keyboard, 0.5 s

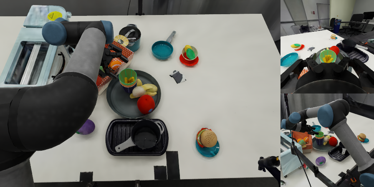R -75 659 452, 82 42 -39, -43 0 -90, 85. Camera 811, 0 89 46, 100 0 0

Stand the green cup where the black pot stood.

> d24 f26 s12
